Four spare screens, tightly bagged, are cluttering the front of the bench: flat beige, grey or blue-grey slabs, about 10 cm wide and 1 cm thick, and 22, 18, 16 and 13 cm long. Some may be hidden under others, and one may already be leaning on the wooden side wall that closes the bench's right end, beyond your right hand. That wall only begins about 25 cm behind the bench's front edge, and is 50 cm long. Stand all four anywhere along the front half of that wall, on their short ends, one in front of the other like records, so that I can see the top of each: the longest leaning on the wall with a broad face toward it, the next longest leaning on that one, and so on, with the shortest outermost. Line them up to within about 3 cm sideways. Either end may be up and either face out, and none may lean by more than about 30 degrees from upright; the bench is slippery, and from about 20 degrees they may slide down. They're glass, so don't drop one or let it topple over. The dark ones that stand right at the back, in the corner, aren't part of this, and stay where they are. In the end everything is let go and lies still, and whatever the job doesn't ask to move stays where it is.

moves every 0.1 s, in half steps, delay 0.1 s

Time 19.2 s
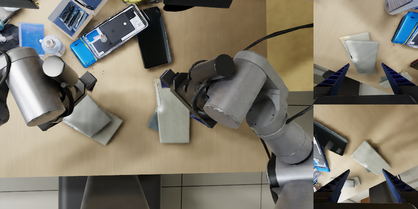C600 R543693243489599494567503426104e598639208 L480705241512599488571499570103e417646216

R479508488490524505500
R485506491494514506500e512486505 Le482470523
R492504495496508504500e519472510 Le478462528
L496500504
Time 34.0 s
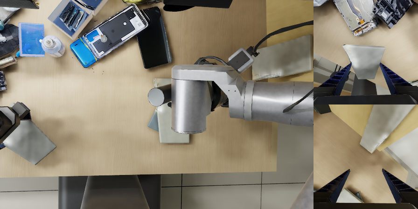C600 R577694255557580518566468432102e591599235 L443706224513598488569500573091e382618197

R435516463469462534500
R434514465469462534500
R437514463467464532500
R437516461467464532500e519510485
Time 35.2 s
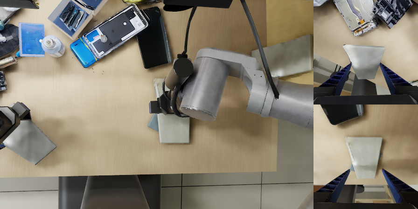C600 R546704236501599484600500503102e596602231 L443706224513598488569500573091e382618197

R496510498
R498506496
R502504496
R502502496
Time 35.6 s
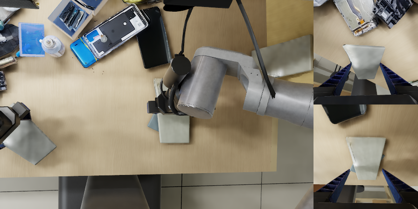C600 R545705236501599483600500504102e595603231 L443706224513598488569500573091e382618197

R502502496
R502502496
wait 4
R500506502
R502512504500500502500
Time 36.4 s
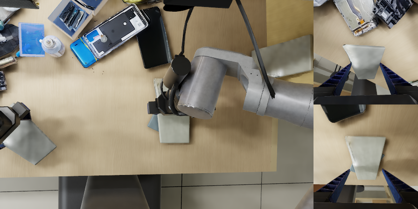C600 R545705236501598482600499504102e596604231 L443706224513598488569500573091e382618197

R502512506
R502512504
R500514502
R498512500
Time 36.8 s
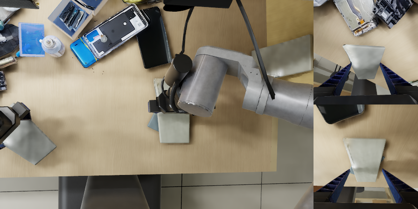C600 R546708237500598482600500504102e595605231 L443706224513598488569500573091e382618197

R498512502
R498514502
R500512500
R500508500
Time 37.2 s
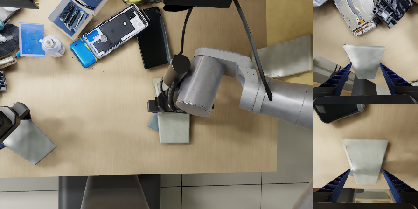C600 R546710237500598482600500504102e595606231 L443706224513598488569500573091e382618197

R498508502
R498506502500500500460
R498502502500500500460
R498500502502500500466
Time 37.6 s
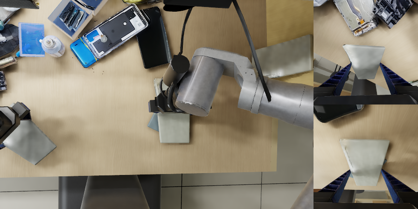C600 R546711237500598482600500504095e594607231 L443706224513598488569500573091e382618197

R498500502502498502466
R498500502500498502466
hold
hold
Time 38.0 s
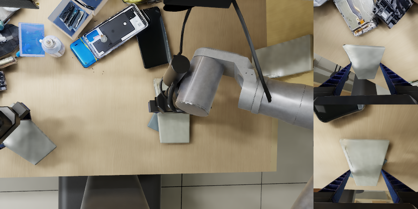C600 R546711237500598482600501504095e595607231 L443706224513598488569500573091e382618197

hold
hold
R504480502502502498490
R508460505504504496490
R525450518515516487490
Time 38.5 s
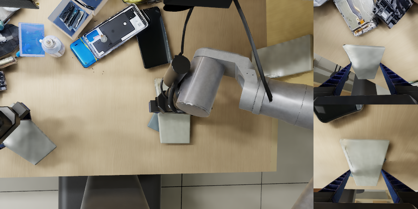C600 R547708237501599483600499502095e595605231 L443706224513598488569500573091e382618197

R538452527524526478490
R550458530528530472490
R556462532530534470490
R560464533533536468490
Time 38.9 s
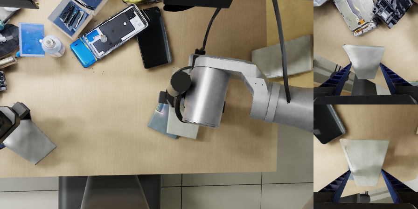C600 R556700244519598501596482477095e597598231 L443706224513598488569500573091e382618197

R560462535533536468490
R558464532531534468490e489502507
R558466534531534468490e483508511
R556472532533536468490
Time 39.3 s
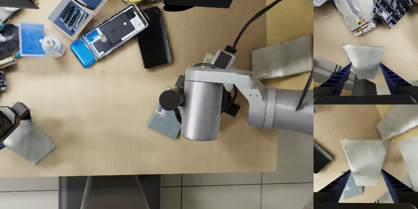C600 R569693251543589515579471446095e594597232 L443706224513598488569500573091e382618197

R560476535533536468490
R560484535533536468490
R560488535533538466490
R560492533531538466490e450514524
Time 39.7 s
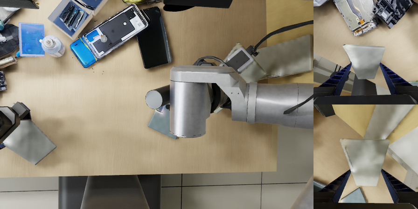C600 R581689258567571520554472420095e588601236 L443706224513598488569500573091e382618197

R562492533531538468490e450512522
R565486537533538466490
R564488535533540466490
R560494529528536470490
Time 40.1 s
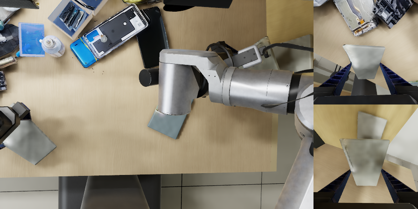C600 R593688265586550513524484404095e579606239 L443706224513598488569500573091e382618197

R558496525524530474490
R555502516515520483490
R552508508509512489490
R538508503504506494490
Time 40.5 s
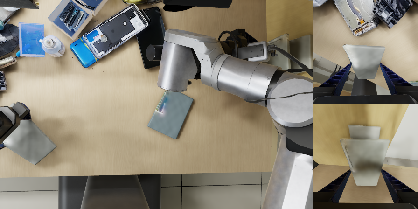C600 R602688269592538505508494401095e575611240 L443706224513598488569500573091e382618197

R524506500
R512500499
R508498499
R504498498
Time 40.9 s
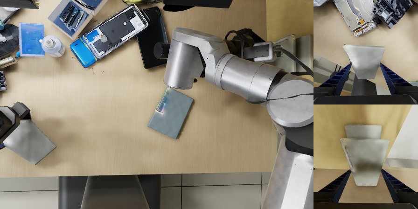C600 R606689270593537505507495400095e576613239 L443706224513598488569500573091e382618197

R504498498
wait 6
R504502500
R508506501500502498490
R510508501
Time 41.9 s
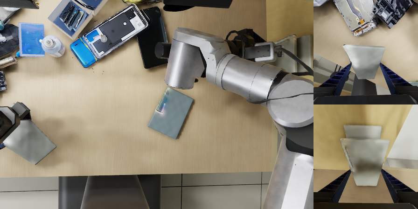C600 R608689269593536504506495400095e576613239 L443706224513598488569500573091e382618197

R508510501
R504508500
R500508500
R498506502
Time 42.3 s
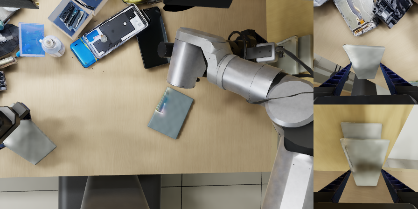C600 R609691269593536503505495400095e576614239 L443706224513598488569500573091e382618197

R498506502
R500506502e500514496
R498506502e500516496
R498506498
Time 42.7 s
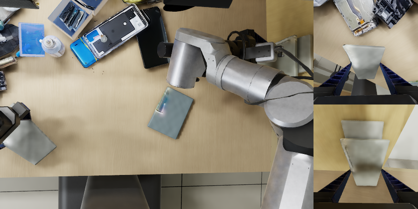C600 R609692269593535504506495400095e576615238 L443706224513598488569500573091e382618197

R500506500
R500508500
R500500500
R500500500
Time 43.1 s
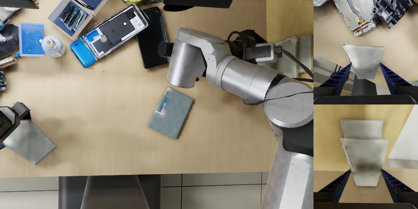C600 R609692269594535503506495400095e577616238 L443706224513598488569500573091e382618197

hold
hold
hold
R500500502500500500514
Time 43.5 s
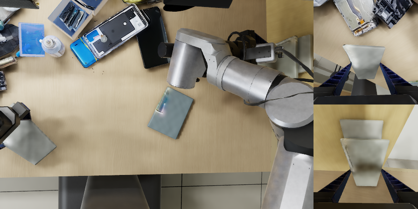C600 R609692269593535503506495400095e577616238 L443706224513598488569500573091e382618197

R500500502500500500509
R500500502500500500508
hold
hold
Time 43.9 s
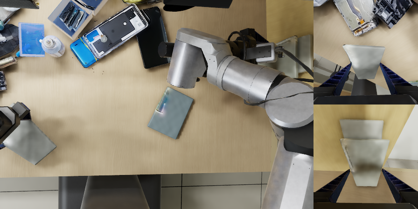C600 R609692269593535503506495400102e576616238 L443706224513598488569500573091e382619198

hold
R478498498 L506482502500498500490
R456494497500500502500 L514464505500494500490
R425494490501500516500 L550466522502480500490
R405494483502502530500 L584476534504468500490
R389494477501502544500 L615486541504460498490
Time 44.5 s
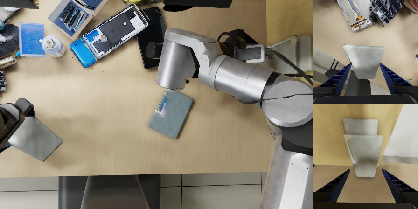C600 R599691267591542502505495400102e575614239 L450700227514599490559500580091e385621201

R384496473500502554500 L623494544504454498490
R380498471500500558500e530442500 L629498544504454498490
R380498469500500556500e528444498 L627500544504454498490
R382494473502500554500 L611500539502460498490
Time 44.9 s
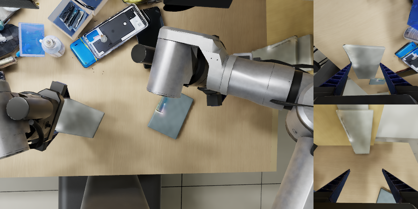C600 R571691260565576500504497400102e582604239 L479699238517599500524496597091e403637214

R382496469502502556500 L594500533502466500490
R382496467500502558500 L570500527502472500490
R384498465498502556500 L555500518502480500490
R384498467500502556500 L531502512500486502490e526488528
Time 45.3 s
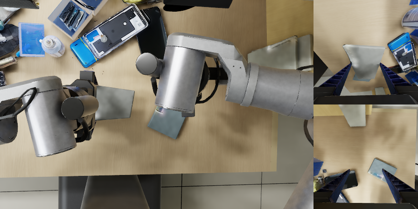C600 R547690254529596500503499400102e589601236 L494699243517598505503494600091e418643221

R384498465500502556500 L520502506500492500490e510478529
R384498463500504556500 L506502506
R382500463498504556500
R396506468498502546500
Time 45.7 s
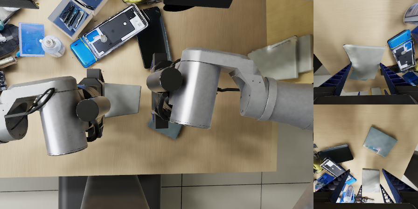C600 R525690249492600500502500400102e595604232 L497699244517598506500494600091e420641225

R410510475499502534500e503554484 Le495480516
R431518483498500520500e486552497 Le493476517
R447522490497500510500 L498500504
R468518498
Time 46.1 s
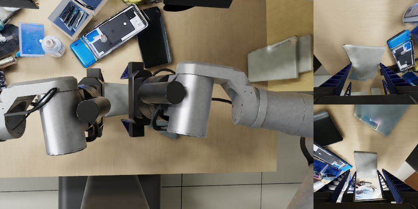C600 R507692245471596500501500400102e595612230 L497699244517598506500494600091e420639226

R482514497
R494508498
R498504498 Le497486510
Le497488508
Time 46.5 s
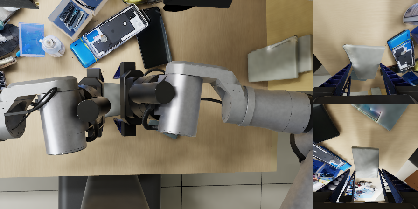C600 R504694245471596500501500400102e592615231 L497699244517598506499494600091e420638227

hold
hold
R500502498
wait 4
R498506498504498500500
R494510496508496501500
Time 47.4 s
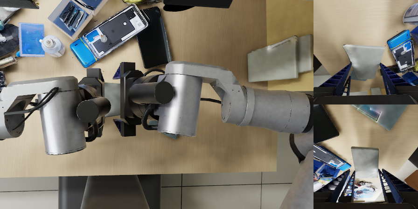C600 R504694245471596500501500400102e592615231 L497699244517598506499494600091e419637227

R491516491504496502500
R490520493
R494520500
R494516500
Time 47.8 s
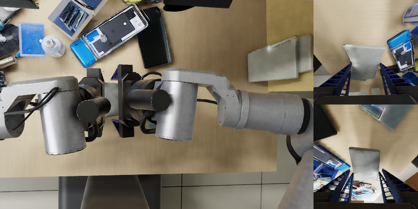C600 R503698244470595502502503400102e591617230 L497699244517598506499494600091e419637227

R496510500
R498506500
R498502502500500500460
R498500500500500500460
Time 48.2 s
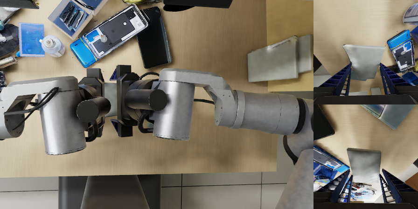C600 R502700244470595502502503400089e591618230 L497699244517598506499494600091e419637227

R498498500500498500470
R500498500500498500474
R500498500500500500474
R498498500500500500474
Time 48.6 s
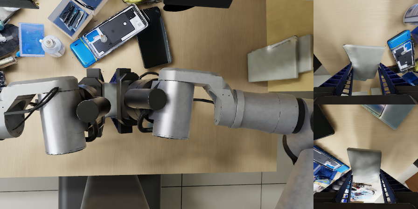C600 R502700244470596502502502400087e590618230 L497699244517598506499494600091e419637227

hold
hold
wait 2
L500500500500500500514
L500500500500500500513
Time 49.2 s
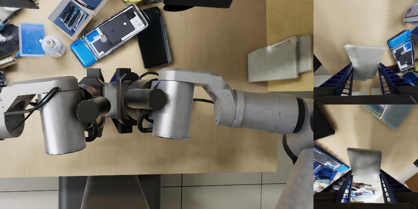C600 R503700244471596502502502400087e590618230 L497699244517598506499494600092e419637227

L500500500500500500511
hold
hold
hold
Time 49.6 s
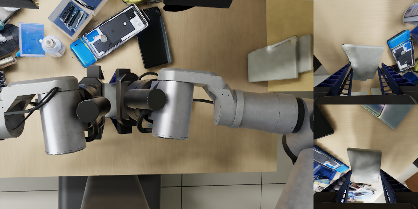C600 R502700244471596501503502400087e590618231 L497699244517598506499494600102e418636228

hold
L496482498500502500500
L494462498
R524496506501500492490 L466448503500520500500
R545490511499498482490 L438446503500536500500
R577482522500498468490 L413454509502544500500
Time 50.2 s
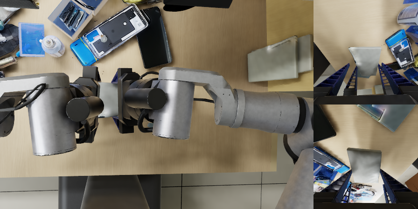C600 R505699245474597501503502400087e590617231 L492692243517599503510496599102e414632228

R596478531499498460490 L405464507502550498500e414434473
R618474537500498452490 L409474507502544498500e424442470
R627470540500496448490e489466515 L423478506502538500500
R631470540498496448490e487474513 L444484502500528500500
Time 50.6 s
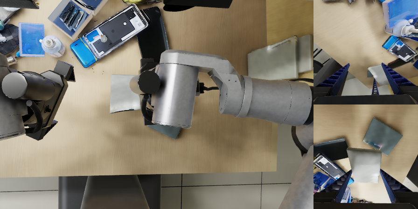C600 R530694251510600500507500400087e588608235 L472684244517599497547495588102e399620223

R627472538498498448490 L454488504500520500500
R629478538498498446490 L470492504500514500500
R632486536498496446490 L484494503500508500500
R633494538498498446490 L494498502
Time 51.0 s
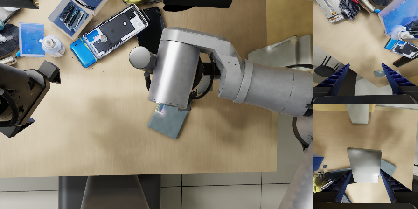C600 R556689259546589500509496400087e584603238 L465682244516599495557495582102e394616220

R636500536498498444490e467492516
R636502534498498444490e463498515
R638498537498496444490
R620500529498498452490
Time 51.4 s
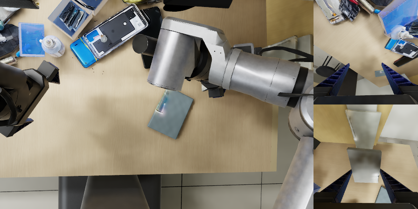C600 R580689266573568501509492401087e579603240 L465682244516599495557495582102e394615220

R605504522499500462490
R581510512498500476490
R564512505499502486490
R540510499498502494490
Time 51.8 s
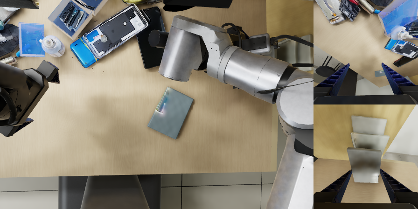C600 R600690271587549502508489401087e576608240 L464682244516599495557495582102e394615220

R526508496
R514504497
R508502497
R506500498
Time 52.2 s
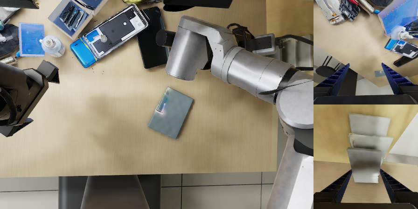C600 R602691271587549501508488401087e577609240 L464682244516599495557495582102e394615220

R506500498
R504500496
R504500498
hold
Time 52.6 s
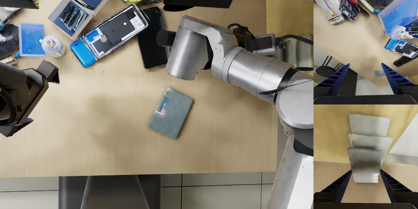C600 R603691271587549501507488401087e577609240 L464682244516599495557495582102e394615220

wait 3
R506502498
R510506499502500498490
R508506501
R506506500
R508508503
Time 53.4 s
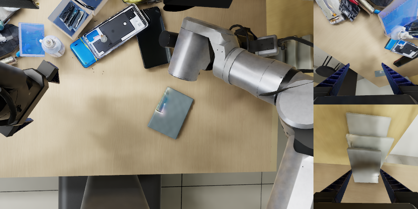C600 R605692271588548501507489401087e578610239 L465682244516599495557495582102e394615220

R506506500
R504504500
R500504500e502512496
R500506500e502514496
